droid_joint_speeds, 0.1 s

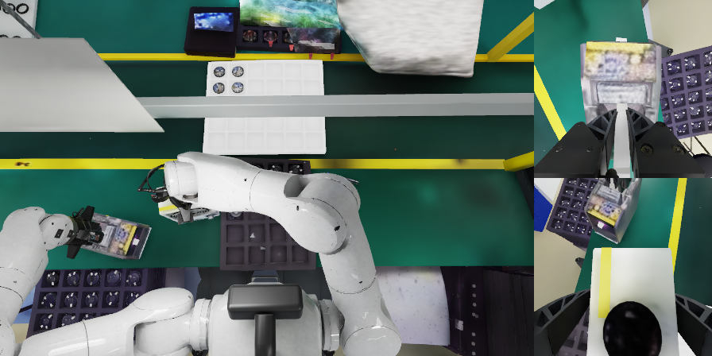R joints -142 108 146 -80 107 33 32, 288 248 235, -8 34 -94, 98 22 0, 88. L joints 78 40 -36 -110 -12 -24 -43, 195 526 162, 0 0 -100, -97 25 0, 14. Camera 154 -1 1113, 23 0 -97, 0 -100 0

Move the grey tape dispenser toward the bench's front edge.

[-0.25, -0.04, 0.20, 0.09, -0.31, 0.18, -0.05, 0.48, -0.02, 0.01, 0.08, 0.01, -0.01, 0.04, 0.04, 1.00]
